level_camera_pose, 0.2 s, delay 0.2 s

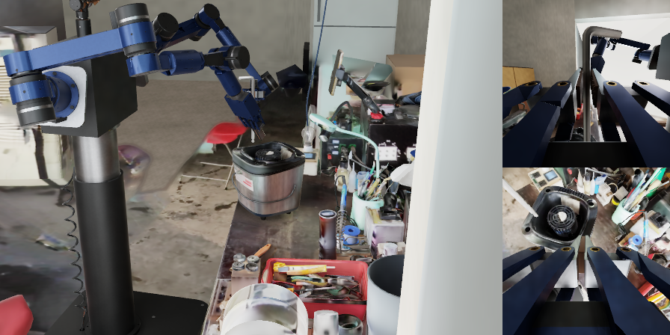R 29 634 1881, 39 82 41, 73 0 -68, 0. L 6 548 2050, -3 -26 -97, -100 0 3, 10. Camera 969, 0 37 93, 100 0 0
R507658720539582541573500432000 L502637763497474403400500503010

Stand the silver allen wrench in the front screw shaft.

R507658721539582541573499432000 L501645763498474403400500503000
